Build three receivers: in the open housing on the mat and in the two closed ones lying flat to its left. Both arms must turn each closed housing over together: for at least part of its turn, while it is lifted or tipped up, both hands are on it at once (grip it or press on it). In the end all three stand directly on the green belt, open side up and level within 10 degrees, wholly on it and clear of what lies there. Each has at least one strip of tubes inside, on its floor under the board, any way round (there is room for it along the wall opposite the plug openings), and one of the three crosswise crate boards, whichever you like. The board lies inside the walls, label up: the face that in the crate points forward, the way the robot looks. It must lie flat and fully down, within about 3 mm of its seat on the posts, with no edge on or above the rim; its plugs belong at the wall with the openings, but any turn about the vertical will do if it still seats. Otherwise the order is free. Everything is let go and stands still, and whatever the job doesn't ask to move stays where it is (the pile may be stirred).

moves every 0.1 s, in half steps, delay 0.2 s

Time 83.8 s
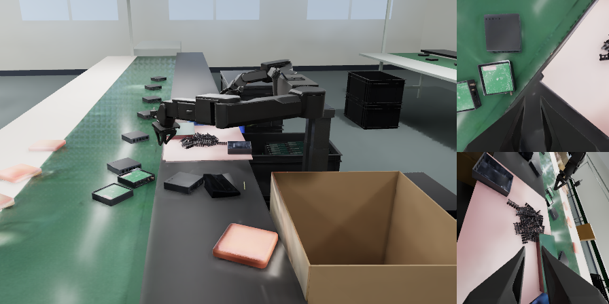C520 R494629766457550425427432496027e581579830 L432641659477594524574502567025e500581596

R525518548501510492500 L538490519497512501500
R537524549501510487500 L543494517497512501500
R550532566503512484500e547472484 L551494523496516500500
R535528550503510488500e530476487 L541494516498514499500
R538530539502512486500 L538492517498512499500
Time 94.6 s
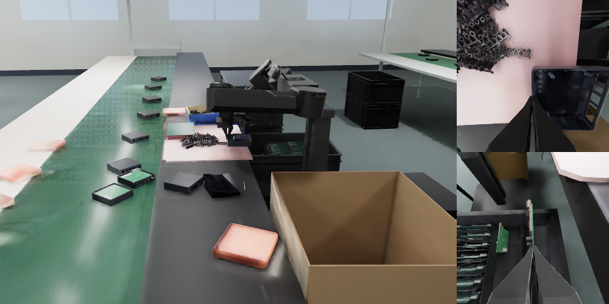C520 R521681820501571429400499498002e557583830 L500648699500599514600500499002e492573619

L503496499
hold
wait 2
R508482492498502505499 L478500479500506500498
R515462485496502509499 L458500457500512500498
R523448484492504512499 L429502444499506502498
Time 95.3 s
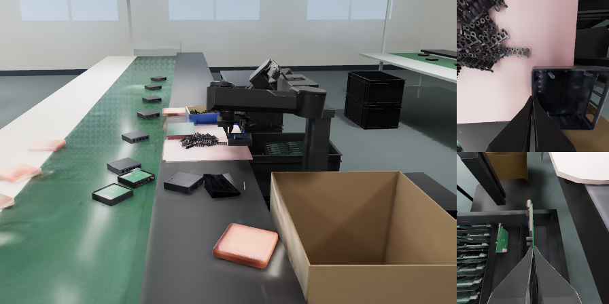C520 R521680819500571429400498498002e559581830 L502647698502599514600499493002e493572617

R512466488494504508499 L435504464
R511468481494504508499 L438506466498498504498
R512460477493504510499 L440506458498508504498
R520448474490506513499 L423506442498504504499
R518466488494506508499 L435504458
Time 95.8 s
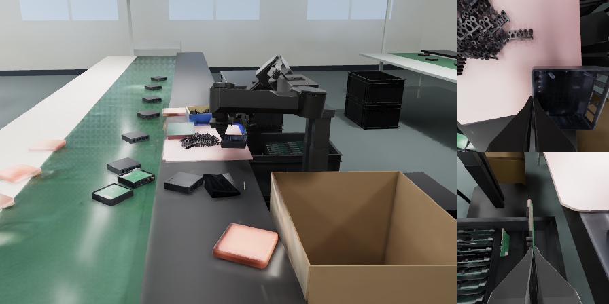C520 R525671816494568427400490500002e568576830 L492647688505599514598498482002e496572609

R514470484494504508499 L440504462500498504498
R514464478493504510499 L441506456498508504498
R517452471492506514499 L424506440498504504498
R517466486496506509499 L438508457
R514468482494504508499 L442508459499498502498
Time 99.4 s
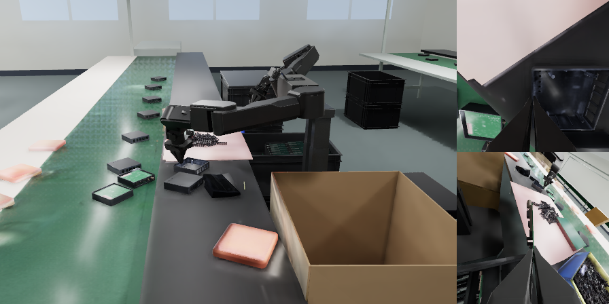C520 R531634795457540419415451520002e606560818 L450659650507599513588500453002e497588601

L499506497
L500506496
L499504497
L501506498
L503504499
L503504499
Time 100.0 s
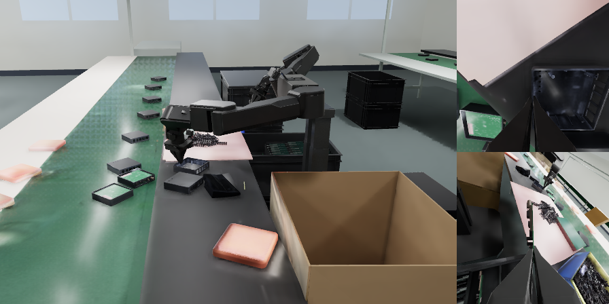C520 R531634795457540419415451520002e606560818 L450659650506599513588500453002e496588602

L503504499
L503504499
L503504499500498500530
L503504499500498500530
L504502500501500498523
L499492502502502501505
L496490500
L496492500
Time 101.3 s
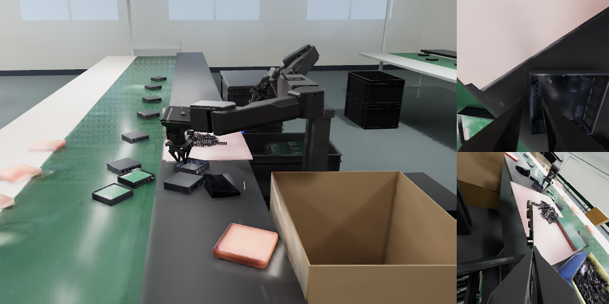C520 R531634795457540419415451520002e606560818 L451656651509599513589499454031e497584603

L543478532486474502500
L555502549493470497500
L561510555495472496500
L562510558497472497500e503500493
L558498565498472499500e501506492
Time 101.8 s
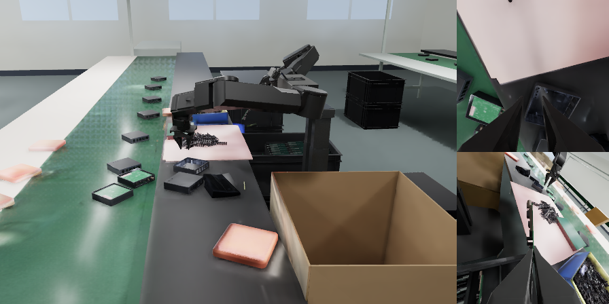C520 R531634795457540419415451520002e606560818 L456648662501599515599501487031e499566606

L562498578505472498500
L564510568502472496500
L566510569502472496500
L567508576502474496500e485512528
L567504576502474496500e483514534
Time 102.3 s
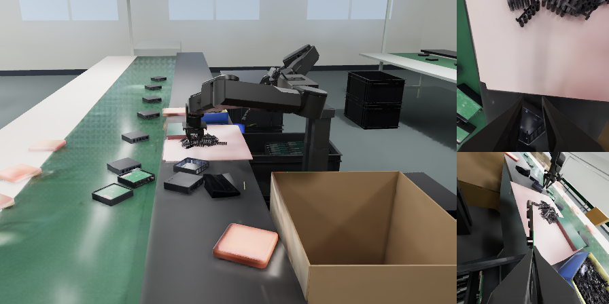C520 R531634795457540419415451520002e606560818 L464648677494599514597503523031e498566608

L566506578504472495500
L567508576502472496500
L564506577503474497500
L565506575503474497500
L562506573501472498500
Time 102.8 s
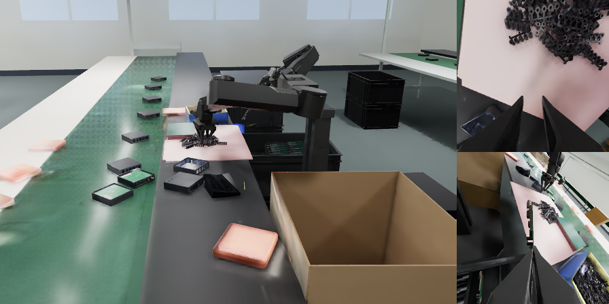C520 R531634795457540419415451520002e606560818 L475648693489599513583502555031e494568618

L563506576501472498500
L544504553503488497500e485532548
L541504546503490497500e487536538
L528504536502478501500
L541504551503484497500
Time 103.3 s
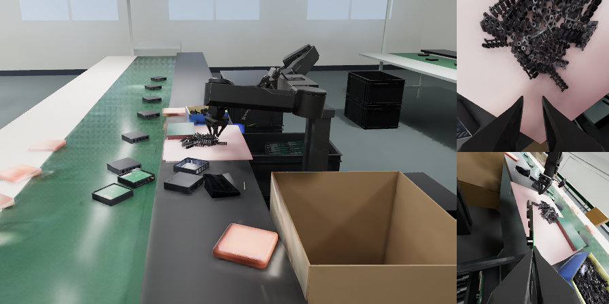C520 R531634795457540419415451520002e606560818 L483648705485599509566503575031e490572633

L533502539503496497500
L522502525503494499500
L517502521500490500500
L526504529502494496500
L523504528503494497500
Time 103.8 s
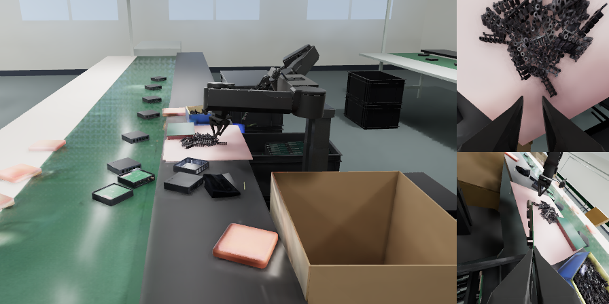C520 R531634795457540419415451520002e606560818 L488649711484598508555502583031e489577640

L515502520503492499500
L513502519501494498500
L514502524501494498500
L510502522501492498500
L508504517
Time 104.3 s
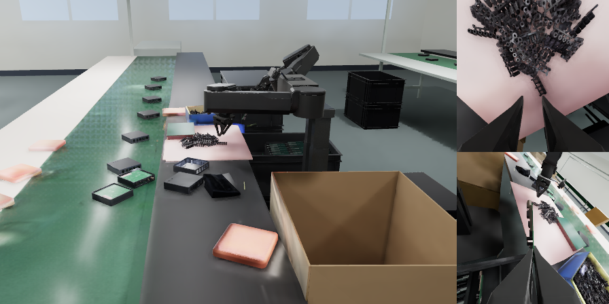C520 R531634795457540419415451520002e606560818 L492649715484598508550502586031e488581645

L504502511
L500502504
L500502504
L500502504
L500502504
L503502503
L503500503
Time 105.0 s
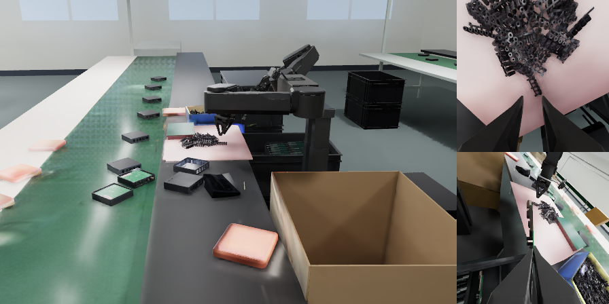C520 R531634795457540419415451520002e606560818 L493649717484598508549501587031e488582648

hold
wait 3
L497506501
L493510501
L491516500
L491514500500502500500
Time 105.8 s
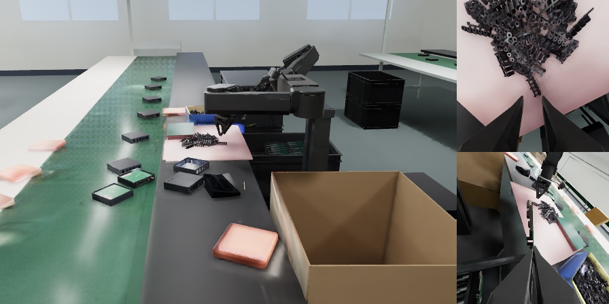C520 R531634795457540419415451520002e606560818 L493649718485598508549500587031e488583648

L492516499
L488514497
L484516497
L486514496
L486514496498500504500
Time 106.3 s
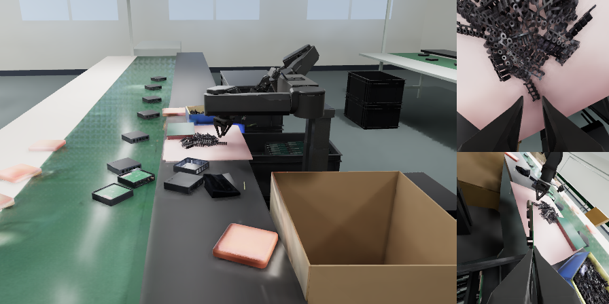C520 R531634795457540419415451520002e606560818 L492652719486599509550499587031e488584648

L488516497
L489518495
L491516496
L493516497
L493516497
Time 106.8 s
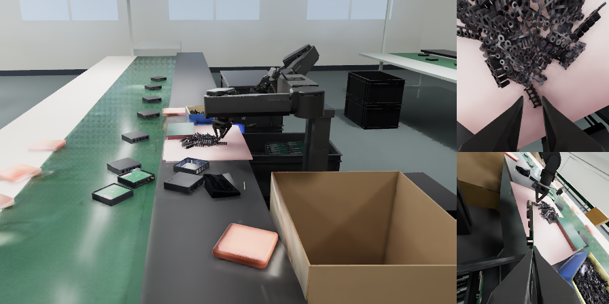C520 R531634795457540419415451520002e606560818 L491656719486599509550500587031e488586649

L495518496
L495516496
L495516496
L495516496
L495518496
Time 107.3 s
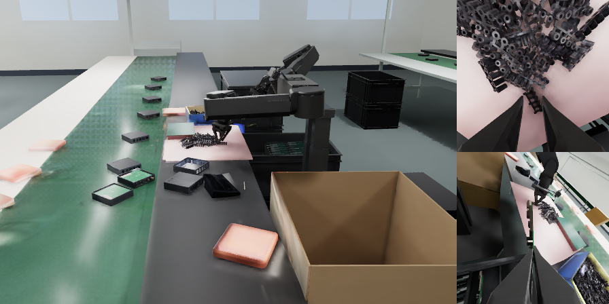C520 R531634795457540419415451520002e606560818 L490659719486599509550500587031e488589649

L493516497
L494510495
L494504495
L495502496
L495502498
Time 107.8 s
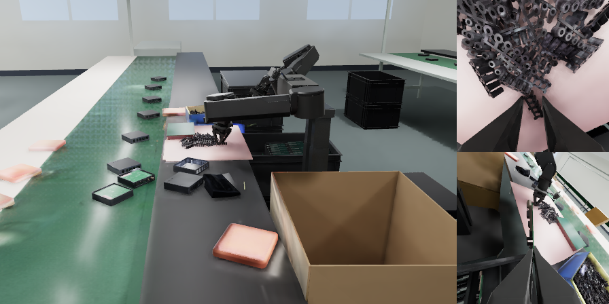C520 R531634795457540419415451520002e606560818 L490661719486599509550500587031e488591649

L495502496
L497502497
hold
hold
hold
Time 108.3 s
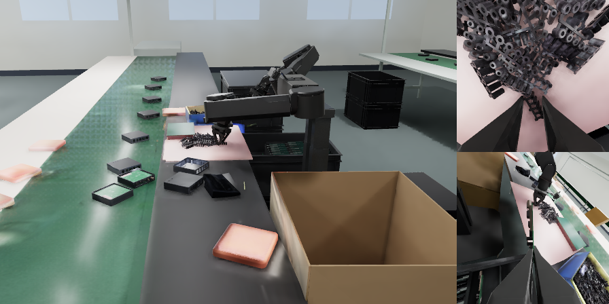C520 R531634795457540419415451520002e606560818 L490662719485598508550500587031e488591649

L498500499500502500469
L500500500500502500469
L499500497500500500482
L498498499500500500484
L500498500500500500484
L498498499502500501484
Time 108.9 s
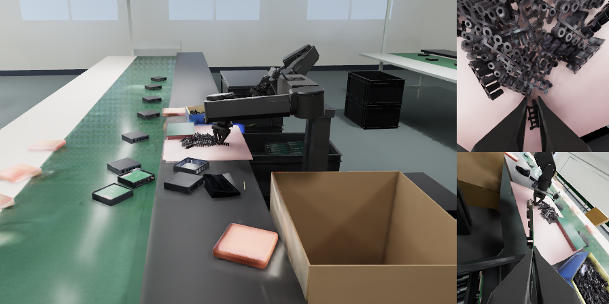C520 R531634795457540419415451520002e606560818 L490662719485598509551500586017e488589648

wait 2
L501472498
L501444498
L493424490501508503490
L487420479501516503490
L478450455499526502490
L473476442501534503490
L468494429497534503490
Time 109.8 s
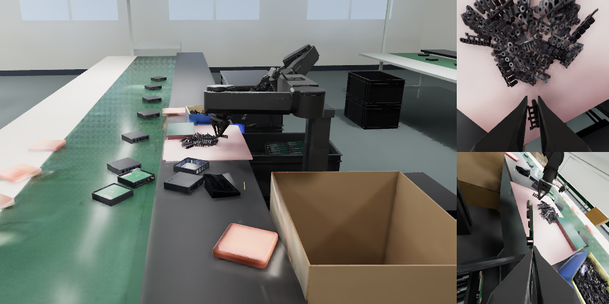C520 R531634795457540419415451520002e606560818 L488649716487598512560498580017e489579642

L472498426496534500490
R483500475500494509499 L474494440499530502490e512486429
R467502450500488515499 L475496447499524502490e513494436
R462500433497484516499 L484500458500522500490
R457500424495482515499 L480500456497522501490
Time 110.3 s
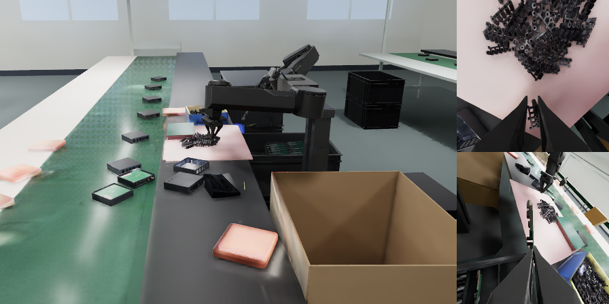C520 R529633793456540419417447518002e604562819 L481648702490598515581499559017e491572624

R459500425494482515499 L475496454499522502490
R461500430494482515499 L464492453498516504490
R461502430495484515499 L464492453498516504490
R460500428495484515499 L465492456499520502490
R464500429494482513499 L466492454499518502490
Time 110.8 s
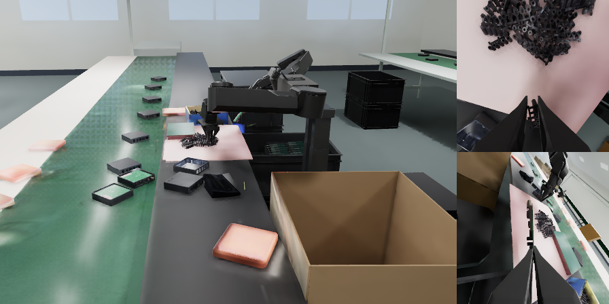C520 R518634778461534414424436509002e597568824 L478649692494598517592499538017e494572613

R464500429496482514499 L459492454500516504490
R461502430497484516499 L464492453500520504490e514504463
R465500430495482515499 L464492453498518504490e512504468
R465504430498480514499 L465494456500516500490
R463504431500482515499 L466498459502520501490
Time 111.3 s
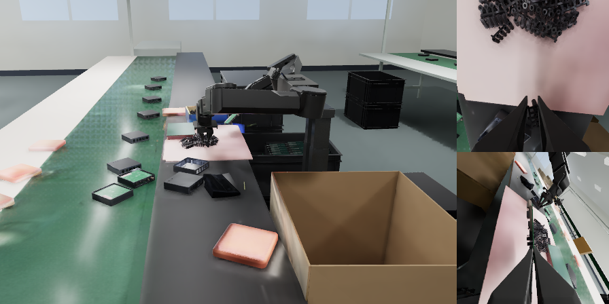C520 R508633762467527409432426502002e583575828 L473648681497599516599500517017e497571605

R466502433498482514499 L466498459502516501490
R466502433498482514499 L468500455500516500490
R465504432500484515499 L468500455500520500490
R464502434500484515499 L469500458502518501490
R463502435500482515499 L465502456501516503490
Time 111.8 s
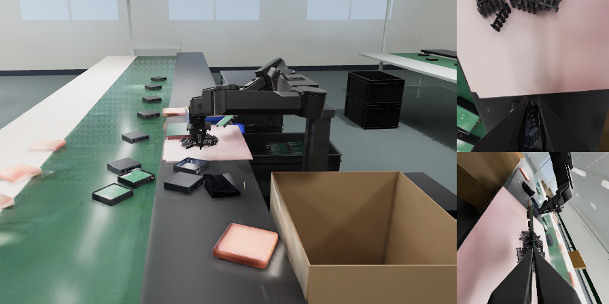C520 R499634747475523406443418495002e565581830 L468647672502599517600499493017e499572601

R458504437499484517499 L469502456500518500490
R454504440499486517499 L470502458501516498490
R455506443502486516499 L468498459502516501490
R453504444502486516499 L469498458502518501490
R454502447501488518499 L471498461503516499490
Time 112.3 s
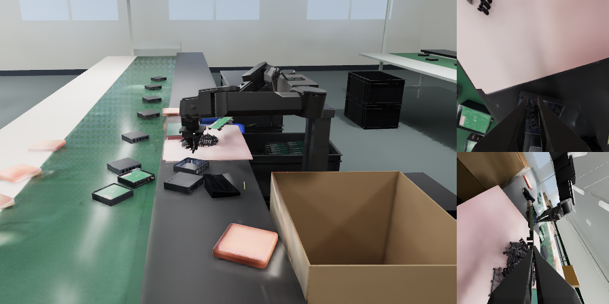C520 R491634732485519403454412490002e545586828 L462648661505599515596500472017e500573599

R463498464501492513499 L477500477503506499490
R470498474500494511499 L481500483502504501490
R470496474501494512499 L486500483502510501490
R469498471501494512499 L487498485504508500490
R475496472500494509499 L486500487503504499490
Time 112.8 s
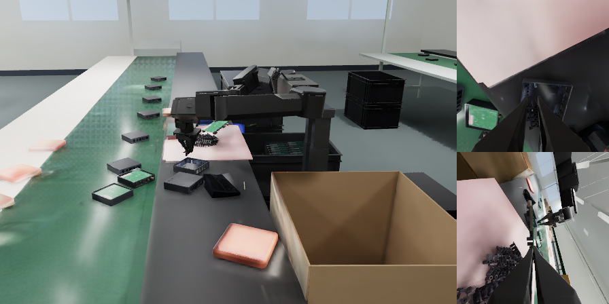C520 R485635723491518402463408487002e532589824 L459648654507599514592499460017e500576598

R476496481500496509499 L489500491503504499490
R478496486500498509499e482512492 L489500491
R479496484500498509499e483512490 L493500497503502499490
R482502486499498506499 L494500495502504501490
R483506484502496505499 L493500497502504501490
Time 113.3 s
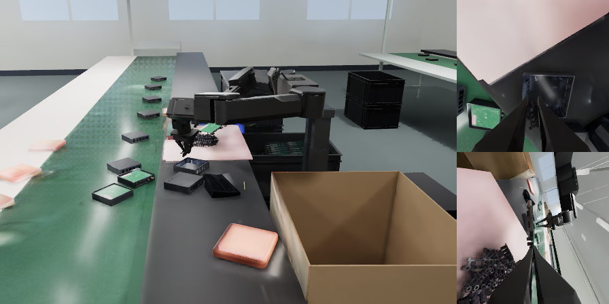C520 R481633718493517402468406486002e527591821 L457648651508599514589499455017e500578597

R484504486 L495500498e498498505
R487500490 L496500500e498492505
R491500496 L497498501
R491500496 L495492502
R490500498 L496490505
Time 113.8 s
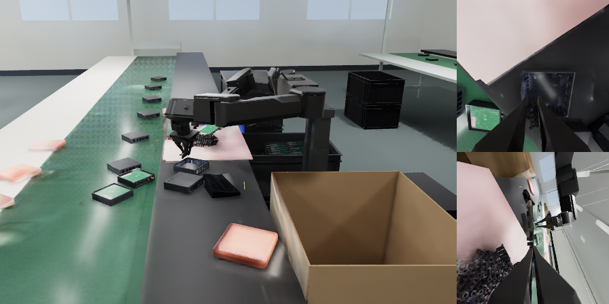C520 R480634716494517402469406485002e524592820 L457649650509598515588499453016e500579597

R490498498 L494490504
R495498498 L495492502
L497496501
hold
hold
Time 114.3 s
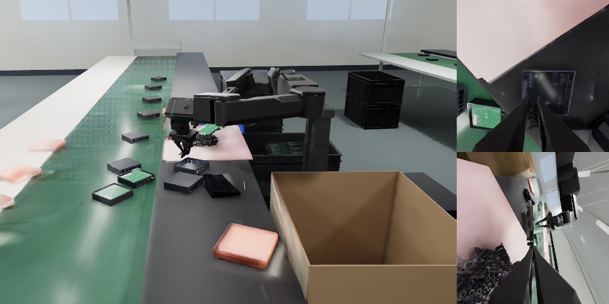C520 R480635716494518402470406485002e524592820 L456648650508599515589500454016e500580597

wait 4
L499520502501502498490
L500538504
L500544504
L507546503
L504536502
L501532503e496510505
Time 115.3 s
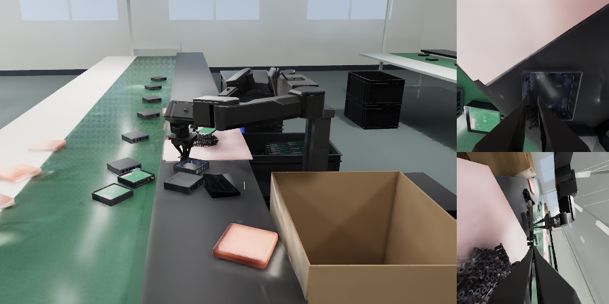C520 R479634716494518402471406485002e524592820 L455653650508599514588500453016e499583597

L504526502e497500507
L506522496
L503514499
L502518501
L504522502
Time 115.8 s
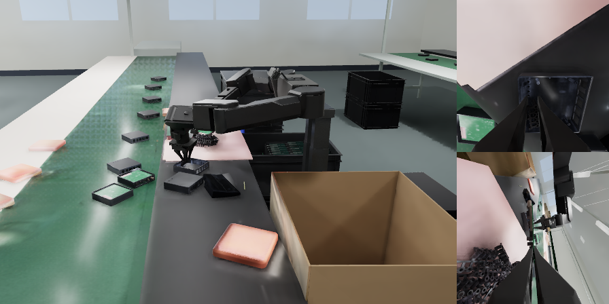C520 R479634716494518402471406485002e524592820 L455658650509599515588499453016e498585598

L506526505e497498507
L509524504e497494507
L508514492494504499490
hold
L503498503
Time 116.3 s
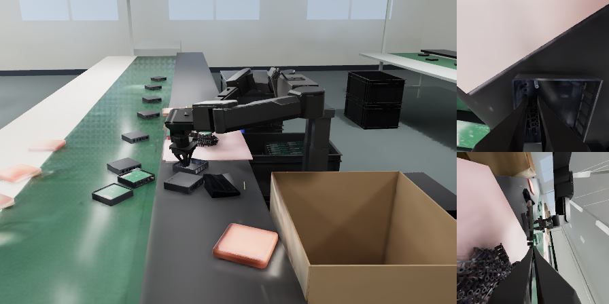C520 R479634716494518402471406485002e524592820 L455662650509598515589499455016e498586599

L505498504
L505498504
L503498503
hold
hold
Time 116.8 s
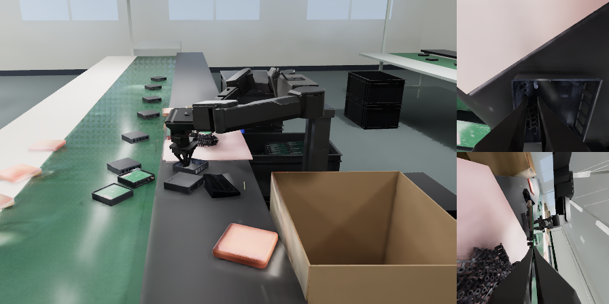C520 R479634716494518402471406485002e524592820 L456661650509598515589499454016e498585599

hold
L500500500500500500514
L501500498500500500508
L501500498500500500507
hold
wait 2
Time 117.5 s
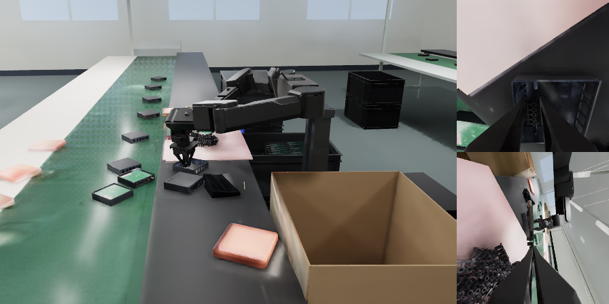C520 R479634716494518402471406485002e522592818 L456661650509598515588499453024e498585599

R480492480503490503499 L500488500
R459484460505482509499 L500476500
R441474441505480513499 L499466502
R460482462503490508499 L501482498
R461490470503492508499 L503486497e500466509
R459494464505488509499 L507480494e503458508
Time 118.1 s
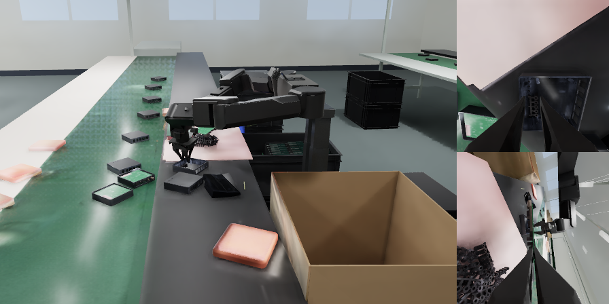C520 R473631707505521402477405479002e514592813 L455656651507598516588501453024e498581599

R443486446503484512499 L502468490
R467486457500488509499 L504478502
R463494466500492509499 L509482491504500495500
R457498463501490512499 L513478480508500492500
R444494444502488514499 L508466473509498495500e517470481
